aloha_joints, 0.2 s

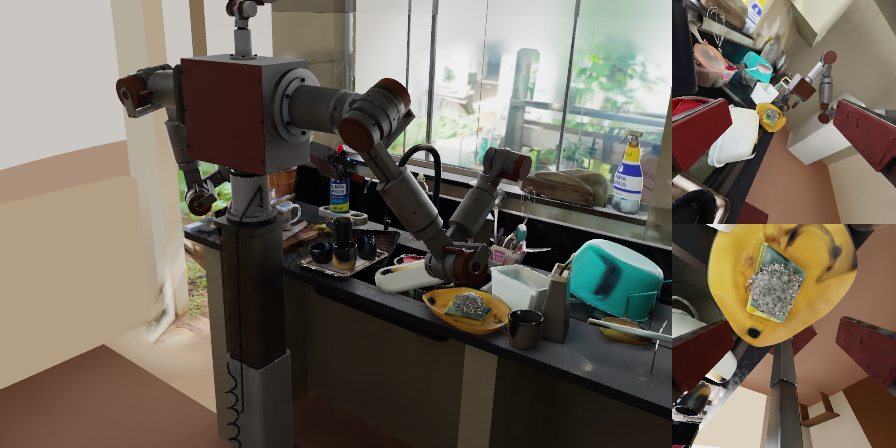R joints 116 -64 -77 -100 29 135 49, 339 -486 176, -9 10 -99, -80 -60 1, 83. L joints -101 -92 127 -110 -62 60 4, 429 -36 337, 7 -98 -17, -72 -17 67, 84. Torso joints 393. Base. Camera -1129 -1172 867, 74 58 -34, 62 -79 0
[-1.759, -1.610, 2.213, -1.916, -1.074, 1.041, 0.071, 1.00, 2.016, -1.115, -1.347, -1.738, 0.509, 2.362, 0.856, 0.99, 0.393, 0.000, 0.000, 0.000]

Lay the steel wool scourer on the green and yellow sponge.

[-1.759, -1.610, 2.213, -1.916, -1.074, 1.041, 0.071, 1.00, 2.023, -1.114, -1.342, -1.754, 0.512, 2.375, 0.859, 1.00, 0.393, 0.000, 0.000, 0.000]
